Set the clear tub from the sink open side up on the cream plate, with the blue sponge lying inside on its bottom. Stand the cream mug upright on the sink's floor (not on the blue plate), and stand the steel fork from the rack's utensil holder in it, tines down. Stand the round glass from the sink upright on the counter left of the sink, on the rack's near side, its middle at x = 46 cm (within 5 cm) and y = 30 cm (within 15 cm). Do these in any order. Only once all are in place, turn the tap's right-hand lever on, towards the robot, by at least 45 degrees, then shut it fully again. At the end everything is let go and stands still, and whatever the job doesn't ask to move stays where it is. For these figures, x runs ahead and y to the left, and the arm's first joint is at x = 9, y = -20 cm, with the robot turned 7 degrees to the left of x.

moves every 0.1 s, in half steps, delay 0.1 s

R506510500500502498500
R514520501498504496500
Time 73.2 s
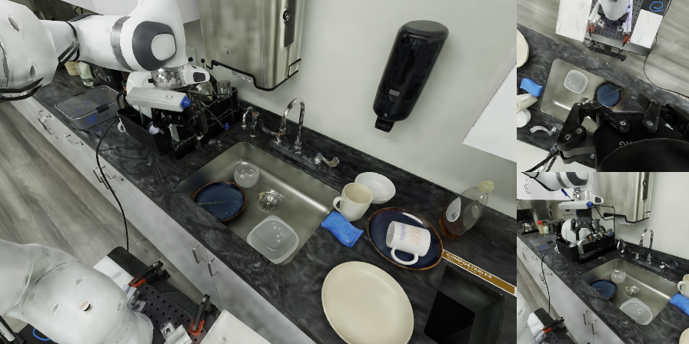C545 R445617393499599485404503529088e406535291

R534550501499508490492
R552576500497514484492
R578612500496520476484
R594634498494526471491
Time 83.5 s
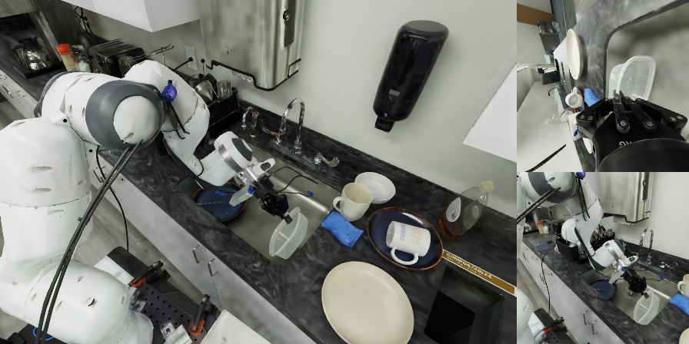C545 R523681375562559448454581537005e434555343

R512476505
R514476505
R514476505
R514478505
R512480503
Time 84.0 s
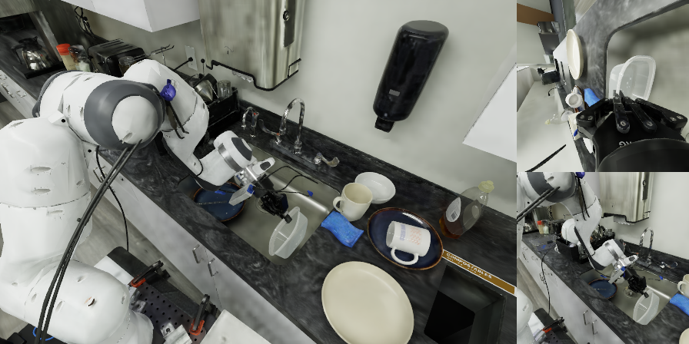C545 R523680375562559448454580538005e433554342

R510486501
R508490501
R506496500
R504500502
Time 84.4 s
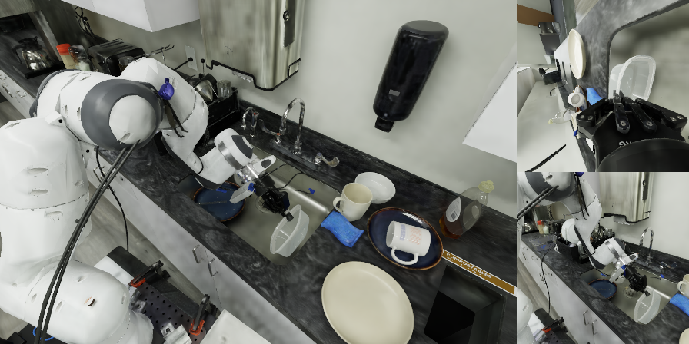C545 R524678375562559448456581538005e433554342

R504502502
R502504502
R502504502
R502504502
R502504502
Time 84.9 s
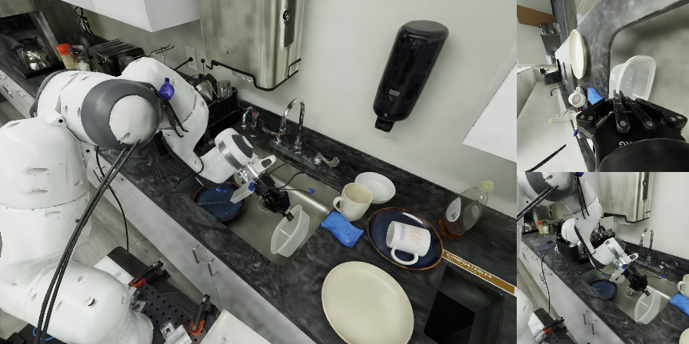C545 R524678375562558447456581538005e433554342

hold
hold
hold
hold
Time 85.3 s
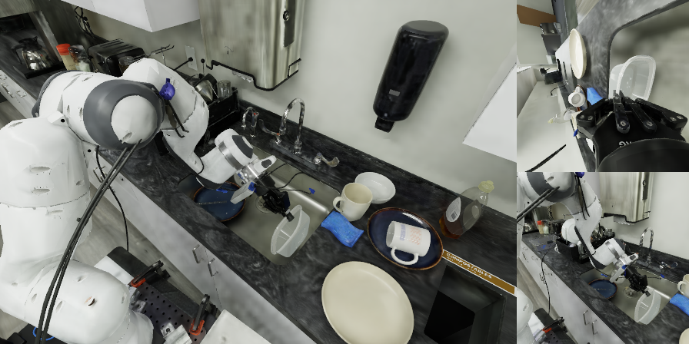C545 R524678375562558447456582537005e433554342

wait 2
R498490502504500504495
R494482502507500509495
R484458503518500522495
R474438504529500534495
R466414503542500550495
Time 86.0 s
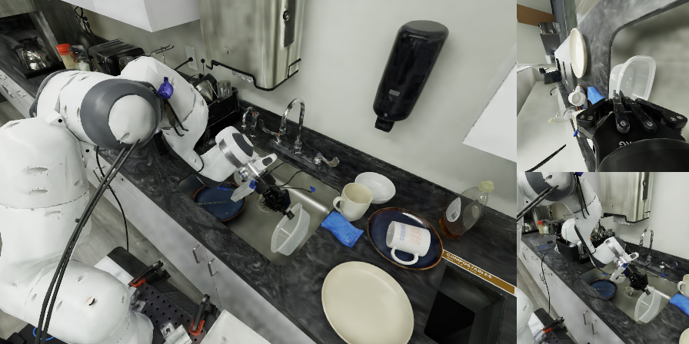C545 R524675377559562449452578540005e433552338

R458396499551500558495
R465392481557498561495
R473394468559498561495
R503414434558496557495
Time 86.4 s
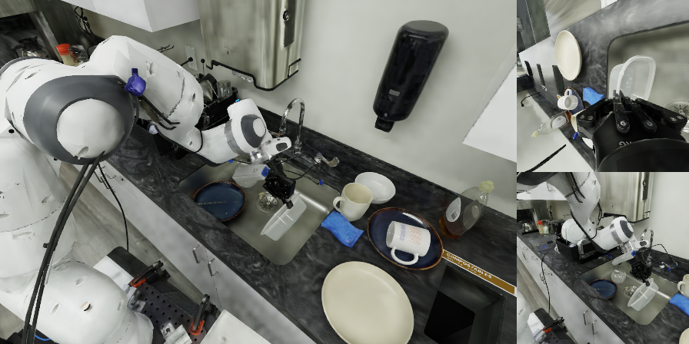C545 R522662377540583461437555554005e431544325

R533432410556496555495
R565454387552496546495
R586470377547498540495
R600480376543498534495
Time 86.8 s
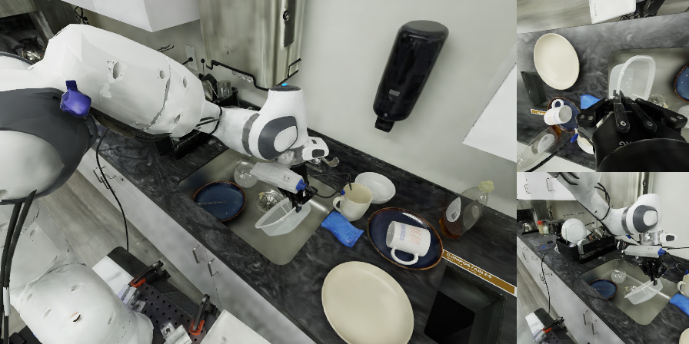C545 R529651360510599487425516564005e431539310

R606480382539500533495
R610480384535500533495
R617480387533500535495
R626484386533498535495
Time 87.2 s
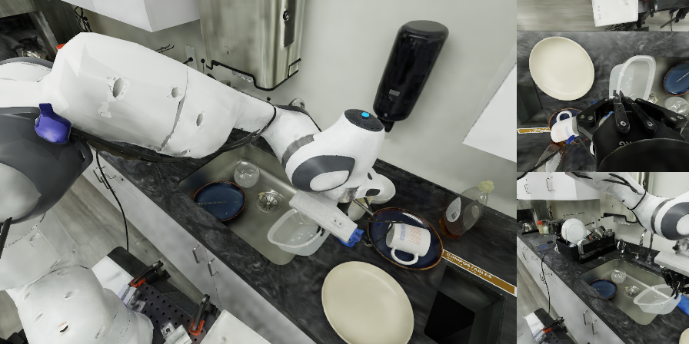C545 R540648342494600504425493566005e437541307

R632488384533498535495
R636502381531498535495
R640516379531498535495
R638540381529498532495
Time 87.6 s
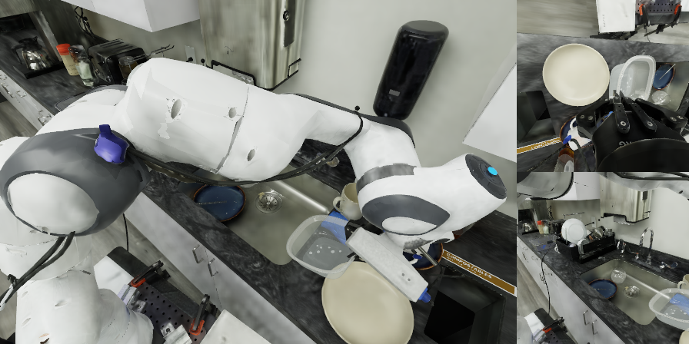C545 R556645320473594521429466562005e458553307

R631556392528498528495
R615550423521498518495
R617534443518496505495
R605498470510494495495
